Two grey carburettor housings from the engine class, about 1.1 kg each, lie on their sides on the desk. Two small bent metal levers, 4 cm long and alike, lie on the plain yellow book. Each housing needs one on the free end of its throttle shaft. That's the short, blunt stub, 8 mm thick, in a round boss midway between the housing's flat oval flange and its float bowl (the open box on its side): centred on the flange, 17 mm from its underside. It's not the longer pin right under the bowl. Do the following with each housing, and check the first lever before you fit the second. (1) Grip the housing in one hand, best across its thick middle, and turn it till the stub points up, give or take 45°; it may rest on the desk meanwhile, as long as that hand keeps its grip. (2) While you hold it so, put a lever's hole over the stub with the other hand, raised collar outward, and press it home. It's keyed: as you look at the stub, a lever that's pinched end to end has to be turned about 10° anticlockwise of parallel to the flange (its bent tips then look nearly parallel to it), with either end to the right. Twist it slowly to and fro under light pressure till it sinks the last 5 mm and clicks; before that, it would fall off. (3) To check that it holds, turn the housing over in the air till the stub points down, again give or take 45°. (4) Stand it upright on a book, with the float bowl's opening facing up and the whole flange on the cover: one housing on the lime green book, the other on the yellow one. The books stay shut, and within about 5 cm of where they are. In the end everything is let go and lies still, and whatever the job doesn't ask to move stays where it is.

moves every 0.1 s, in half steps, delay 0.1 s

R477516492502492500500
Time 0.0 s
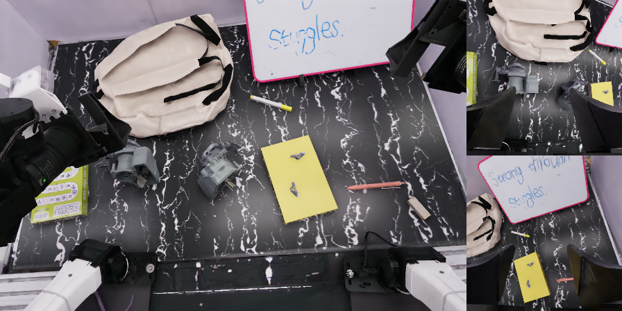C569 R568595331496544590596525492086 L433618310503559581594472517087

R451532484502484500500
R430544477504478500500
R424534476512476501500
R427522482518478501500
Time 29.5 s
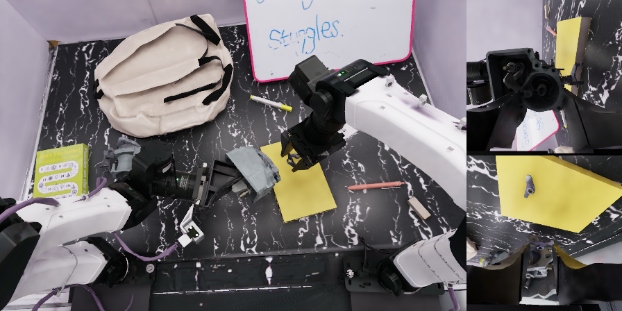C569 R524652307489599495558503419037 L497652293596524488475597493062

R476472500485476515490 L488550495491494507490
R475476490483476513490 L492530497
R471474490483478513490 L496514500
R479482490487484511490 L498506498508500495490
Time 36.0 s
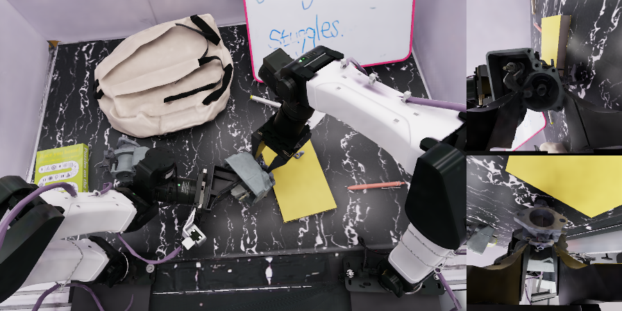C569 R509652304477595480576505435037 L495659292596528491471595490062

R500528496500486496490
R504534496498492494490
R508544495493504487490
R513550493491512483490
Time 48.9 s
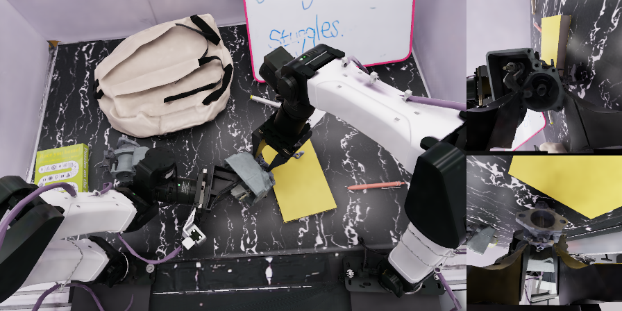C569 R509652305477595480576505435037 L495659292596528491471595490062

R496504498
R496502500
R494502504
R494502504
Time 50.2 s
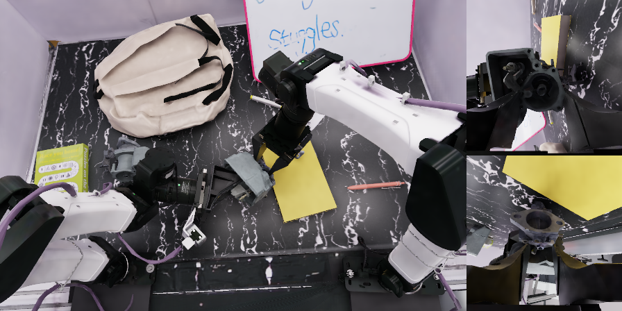C569 R509653304478595480578505437037 L495659292596528491471595490062

R500516498498508500490
R500516500496512498490
R502518506494516496490
R497518510494516496490
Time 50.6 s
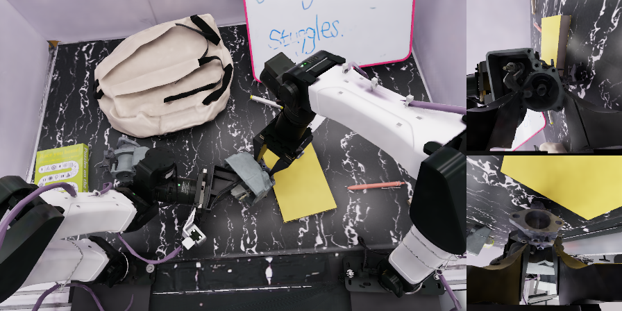C569 R510653303477595481576505435038 L495659292596528491471595490062

R495518512494516496490
R491518509494510498490
R489516509496506498490
R491518507498498500490
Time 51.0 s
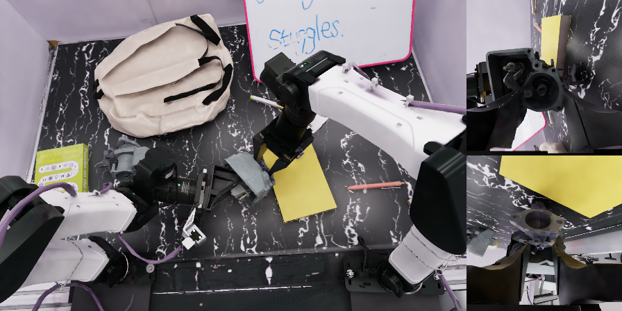C569 R509653303477595480573503432038 L495659292596528491471595490062

R494518506500492500490
R494516506502484502490
R491512507504478504490
R494520506500482500490
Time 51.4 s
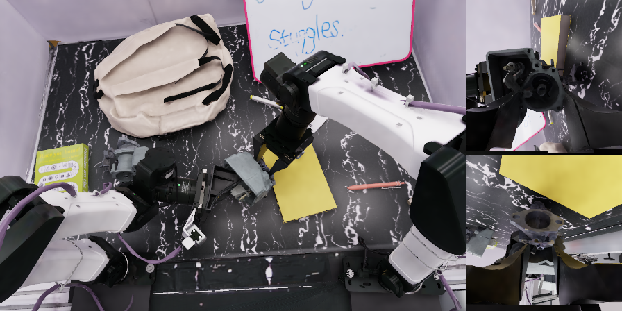C569 R510653303477595480576504435037 L495659292596528491471595490062

R496528504498490496490
R500538502495504492490
R504546496491512485490
R504548496489512485490
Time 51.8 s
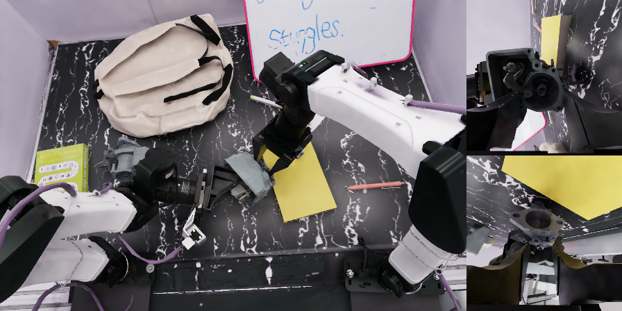C569 R509653303477595481577505436037 L495659292596528491471595490062

R508554495489512483490
R511558493489508481490
R513564491489508481490
R515570489490506479490
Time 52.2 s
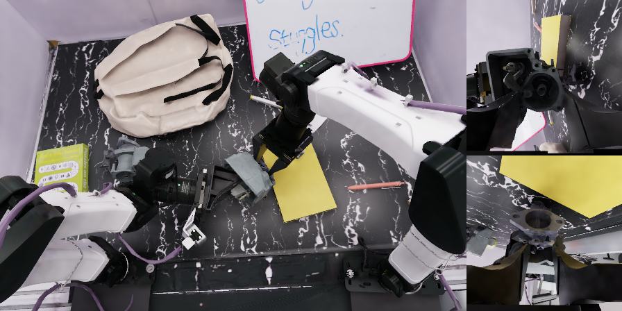C569 R509653303478595480574503433037 L495659292596528491471595490062

R515570489490504479490
R517574489492496479490
R517580487492486479490
R517580487492486479490
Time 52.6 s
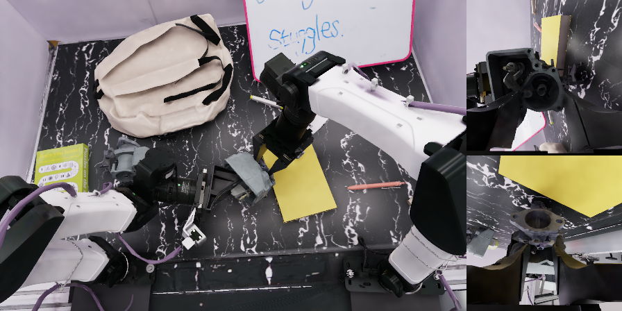C569 R509653303477595480573503432037 L495659292596528491471595490062

R517580487492488479490
R517580487490490479490
R517580487490490477490
R517580487490490477490
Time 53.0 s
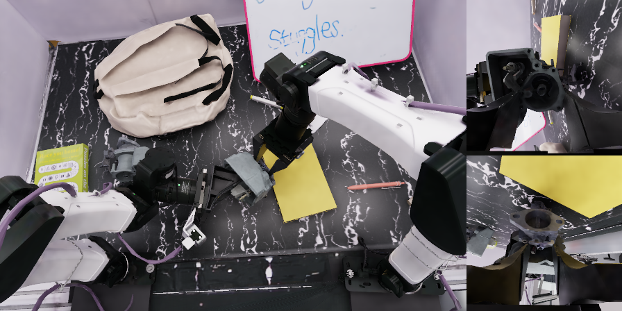C569 R509653303477595480574504433037 L495659292596528491471595490062

R517580487490492477490
R517580487490492477490
R517580487490492477490
R517580487490492477490
R515560493491492481490
R512542499493494485490
R512522505495494490490
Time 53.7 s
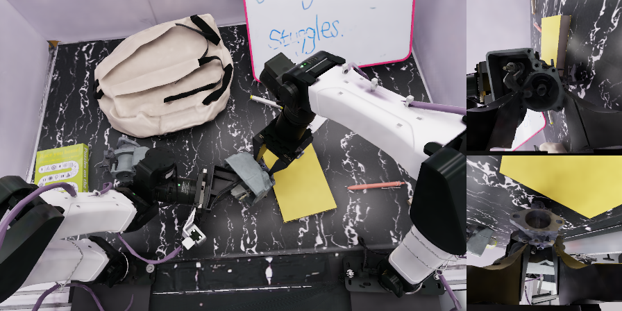C569 R509653303477595480575504434037 L495659292596528491471595490062

R509504511496496494490
R503490516498498498490
R498476520500500504490
R495484516
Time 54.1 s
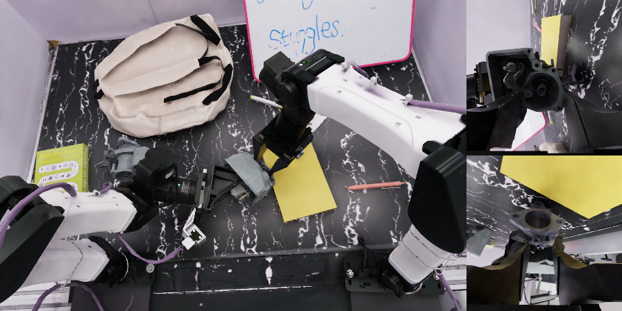C569 R509652304478596481576504435037 L495659292596528491471595490062

R493498510
R496508504
R496508504
R496508504
R498508504
R498508504
R498508504
R496506502
R498506502
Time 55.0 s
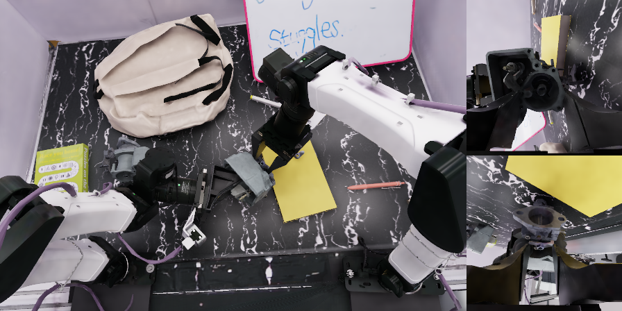C569 R509652304477595480576504435037 L495659292596528491471595490062

R498502504
hold
R500498504
R500496504
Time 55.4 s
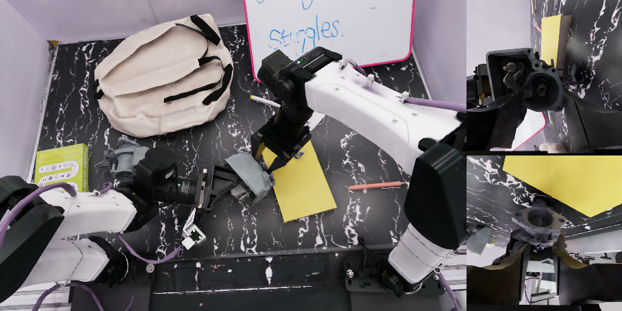C569 R509653304477595479576504435037 L495659292596528491471595490062

R500496504
R500498504
R500498504
R500498504
R500498504
R500496504
R498498504
R498498502
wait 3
R500502502
R500504504502500500490
R500506504
R500506504
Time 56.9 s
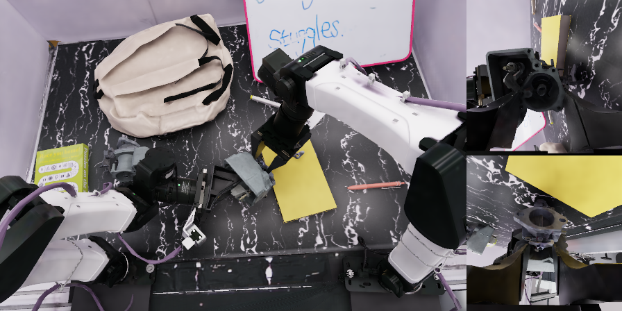C569 R508652304477595480576505435038 L495659292596528491471595490062

R502508502
R502510500
R502512498
R502514496
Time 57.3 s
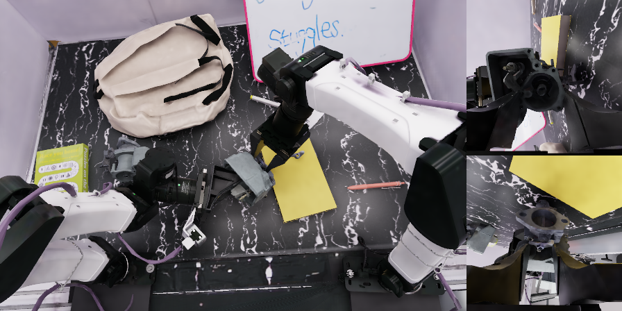C569 R508652305476595481576506435038 L495659292596528491471595490062

R502518498500494496490
R500522498500488496490
R500520494500486496490
R497514490500488496490
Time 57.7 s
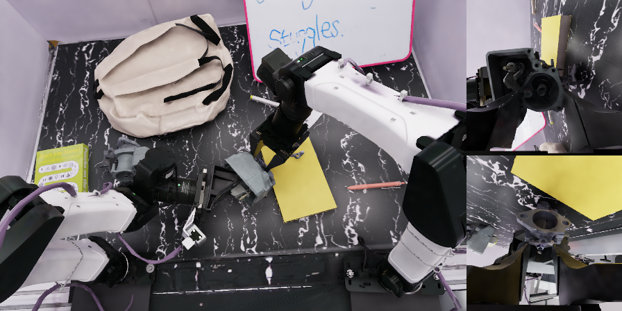C569 R507653306476595481577507437037 L495659292596528491471595490062

R503512486500492496490
R507512485498498494490
R511514485496504494490
R517516485496510494490
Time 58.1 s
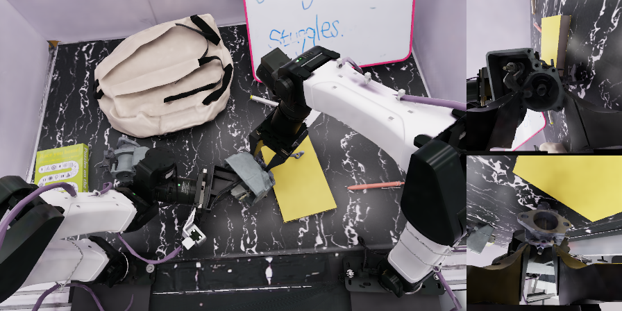C569 R507653306476595481578507438037 L495659292596528491471595490062

R519518489495514492490
R517518491493518489490
R512520495493518489490
R508518497493516489490
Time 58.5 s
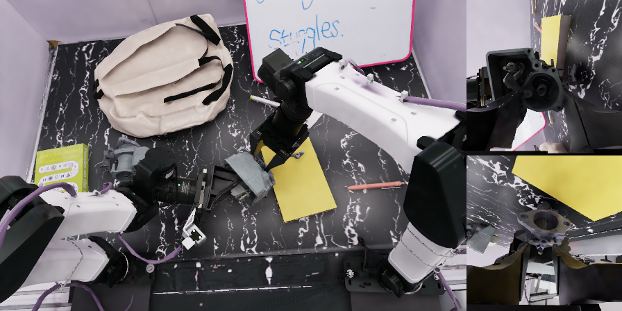C569 R507653306475595481575507435037 L495659292596528491471595490062

R506518494495510490490
R503518492495504492490
R505518488496498494490
R509518487498492494490
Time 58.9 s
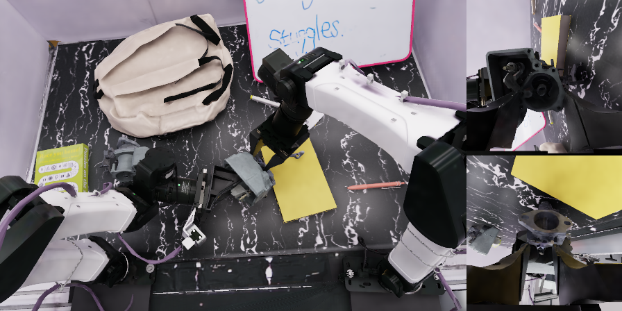C569 R507653306475595481574506433037 L495659292596528491471595490062

R507516488500484496490
R507514488502478496490
R509520489500484494490
R511528487497492490490
R515538483493504483490
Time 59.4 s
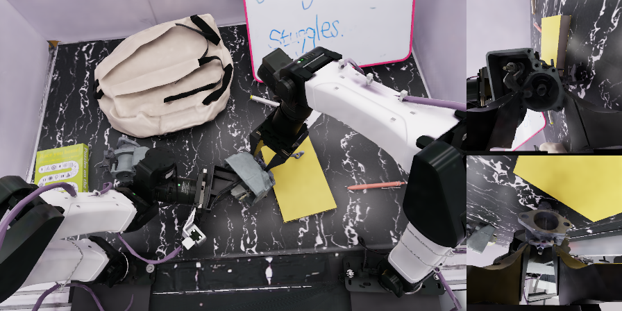C569 R508653306475595481578508437037 L495659292596528491471595490062

R519546481490514479490
R521548482490514479490
R524554478488512477490
R526560476488510475490
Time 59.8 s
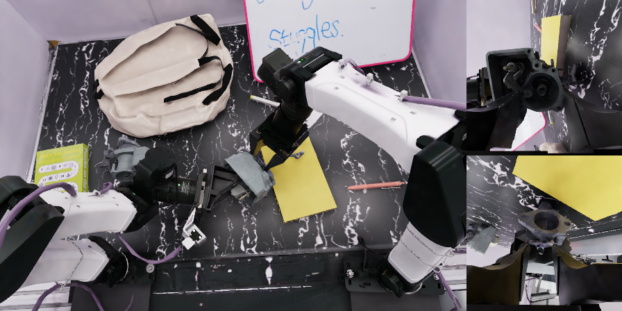C569 R507653306475595481575507434037 L495659292596528491471595490062

R528564474488508473490
R532568470488506471490
R532570470488504473490
R532574470490494473490
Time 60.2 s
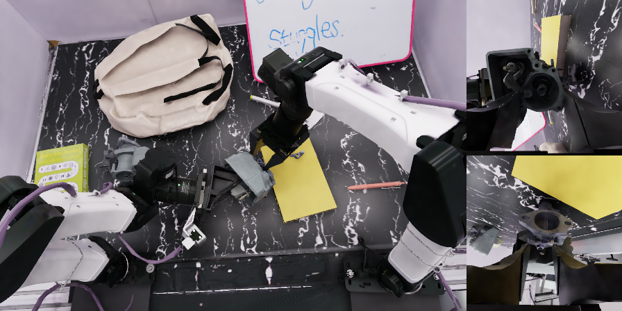C569 R507653306475595481573506432037 L495659292596528491471595490062

R535580469490486473490
R535580469490484473490
R535580469490486473490
R534580471490490471490
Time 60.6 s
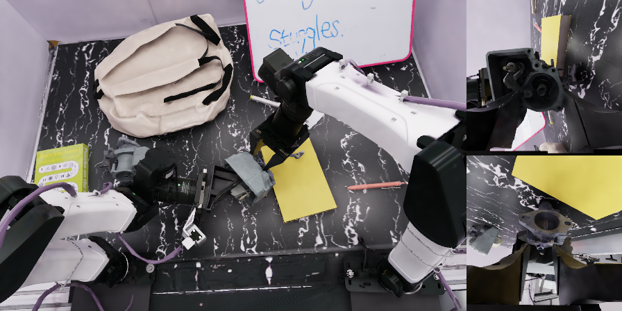C569 R507653306474595481574507433037 L495659292596528491471595490062

R534580471490492471490
R534580471490492471490
R534580471490492471490
R534580471490492471490
R534580471490492471490
R534580471488492471490
R532560476490492475490
R529540482494494479490
R527522486493494483490
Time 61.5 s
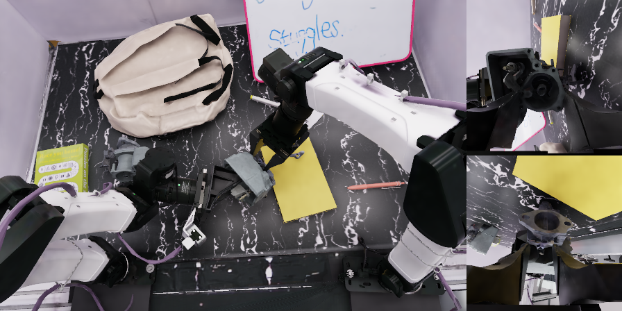C569 R507653306474595481575507434037 L495659292596528491471595490062

R525502492495496488490
R520490498499498492490
R512476499500498496490
R508482499
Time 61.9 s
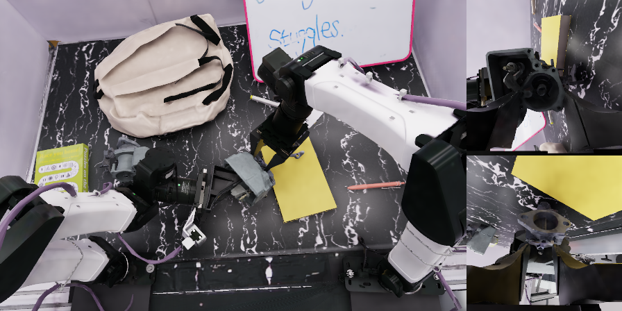C569 R508653306475595481576506436037 L495659292596528491471595490062

R506492494
R507504488
R507506488
R509506489
R509506487
R509506487498500494490
R509506487498500494490
R509506487496500494490
R509506487496500496490
R509504489
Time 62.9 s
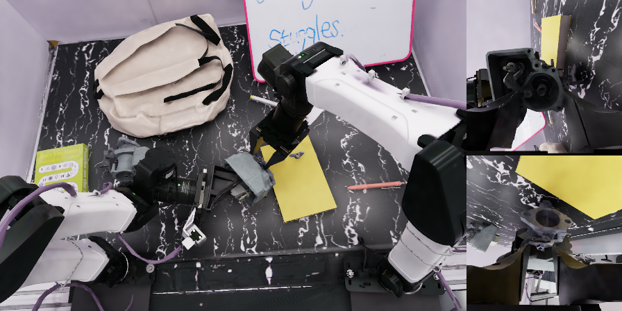C569 R508652306475595481576507436037 L495659292596528491471595490062

R507502492
R502498496
R502494500
R502494500
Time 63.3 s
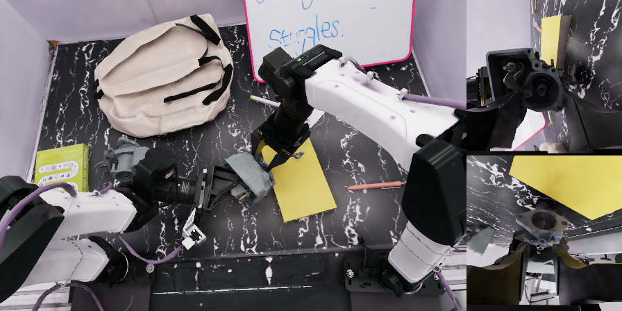C569 R508653306477595480576505436038 L495659292596528491471595490062

R500494500
R500494498
R500496498
hold
hold
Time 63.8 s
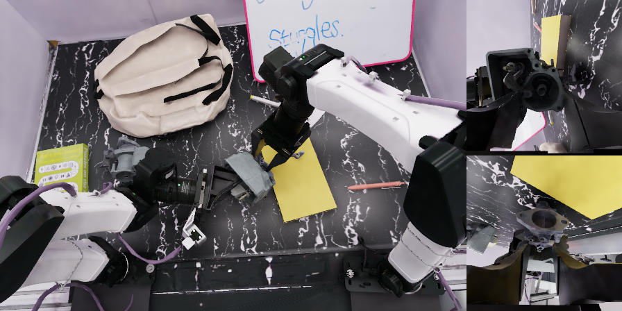C569 R508652305476595481576506436038 L495659292596528491471595490062

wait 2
R500502498
R500504496500502498490
R500506496
R498504496
R496504500
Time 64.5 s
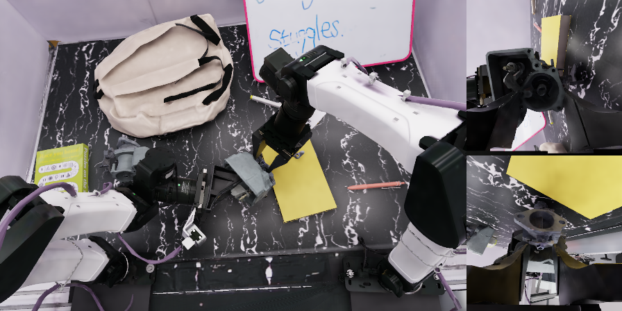C569 R509653305477595480576504435038 L495659292596528491471595490062

R494504502
R494504502
R492506501
R492506501
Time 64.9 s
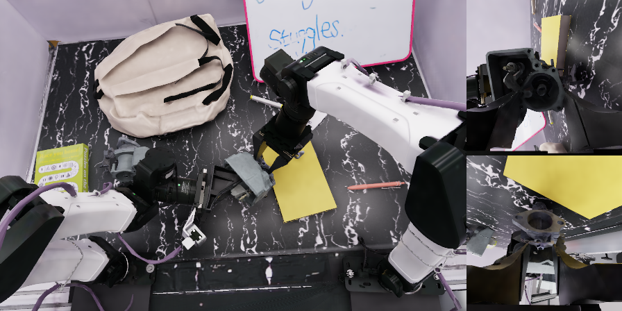C569 R510653304478595479575503434038 L495659292596528491471595490062

R492506501
R490508505504494500490
R487512507504488500490
R486512505504486500490
R482510501506484500490
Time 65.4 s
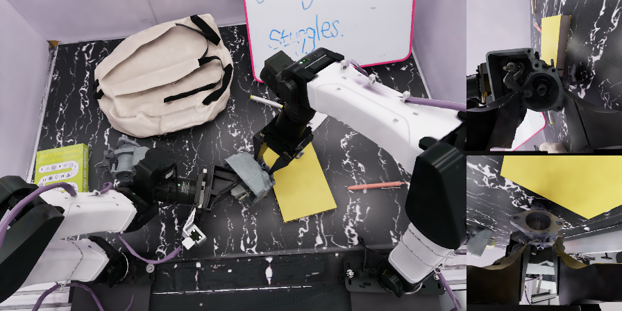C569 R510653304478595479576503435038 L495659292596528491471595490062

R486512499504490500490
R490512497504494500490
R496514498500502500490
R502516496498506498490
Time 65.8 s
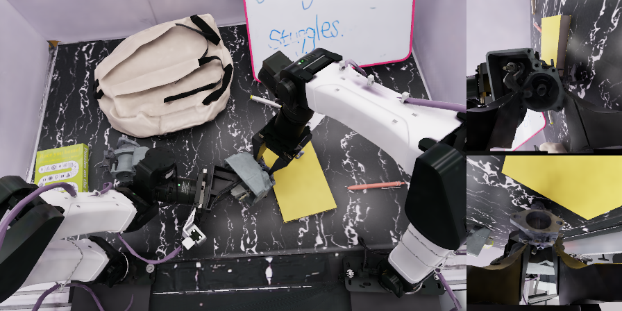C569 R510653303479596480577504437038 L495659292596528491471595490062

R504518502498512498490
R503518510496516496490
R497520516496516496490
R491520517496512496490
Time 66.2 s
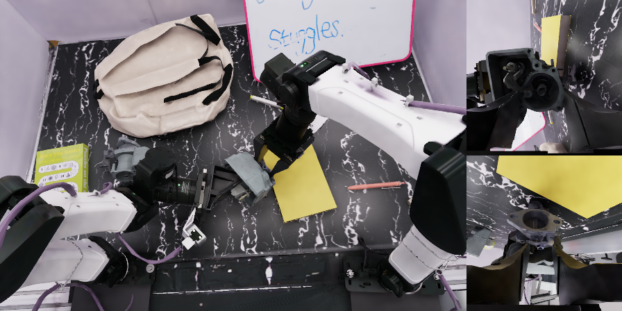C569 R510653303478596480574503433038 L495659292596528491471595490062

R487518513498508498490
R483518511500502498490
R487518509502494500490
R491518509502490502490
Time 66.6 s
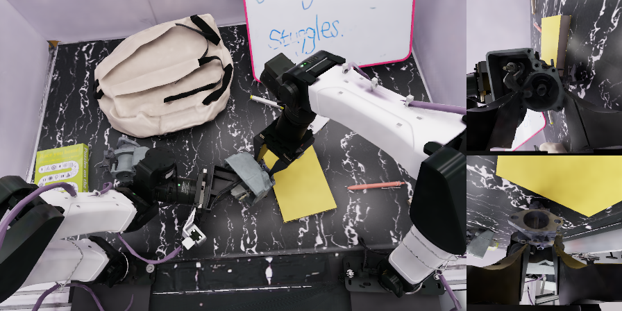C569 R510653303478595480573502431038 L495659292596528491471595490062

R491516509504482502490
R491514511506476504490
R493522510504482500490
R493528510500488498490
